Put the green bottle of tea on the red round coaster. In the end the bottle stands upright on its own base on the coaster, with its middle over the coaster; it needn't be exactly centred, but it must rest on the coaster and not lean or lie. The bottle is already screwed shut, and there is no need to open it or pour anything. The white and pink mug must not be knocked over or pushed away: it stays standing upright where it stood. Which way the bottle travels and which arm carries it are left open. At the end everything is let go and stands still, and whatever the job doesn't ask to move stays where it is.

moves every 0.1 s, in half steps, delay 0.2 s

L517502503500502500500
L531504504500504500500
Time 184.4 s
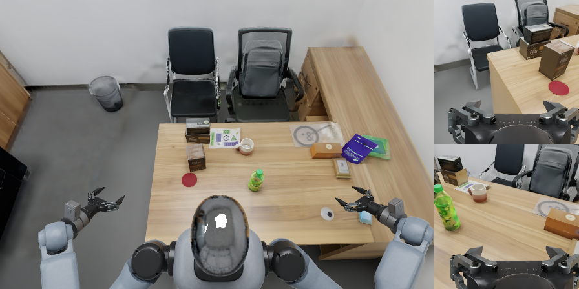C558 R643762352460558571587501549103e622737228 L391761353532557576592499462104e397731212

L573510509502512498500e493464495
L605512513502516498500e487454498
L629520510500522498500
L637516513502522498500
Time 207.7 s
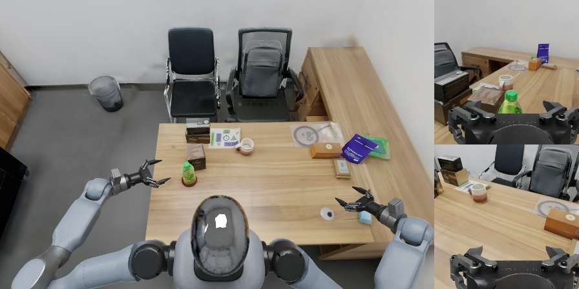C558 R643762352460558571587501549103e622737228 L446759380584528546548498413103e365717259

hold
hold
hold
hold
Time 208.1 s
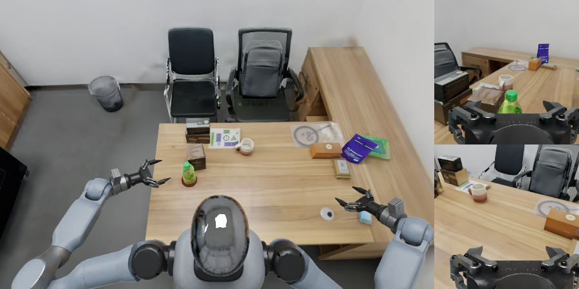C558 R643762352460558571587501549103e622737228 L446759380584528546548498413103e365717259

done
